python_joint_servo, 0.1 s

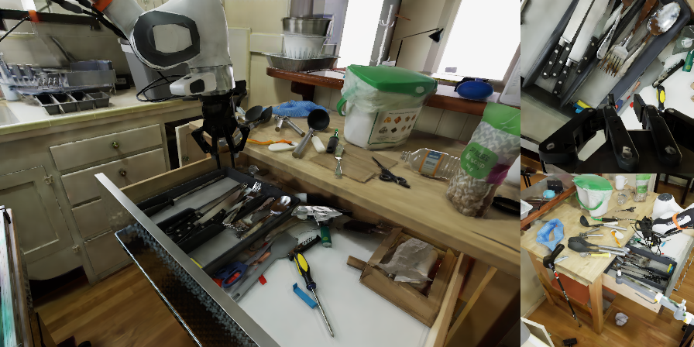R joints 49 12 -63 -133 5 143 117, 522 -149 33, 6 -13 -99, 71 -69 14, 31. Camera 193 -612 310, 61 64 -47, 74 -67 5
arm.servo_j([0.854, 0.203, -1.098, -2.313, 0.090, 2.498, 2.046])
arm.gripper.move(0.031)

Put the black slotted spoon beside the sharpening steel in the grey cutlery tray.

arm.servo_j([0.818, 0.231, -1.042, -2.232, 0.206, 2.441, 2.062])
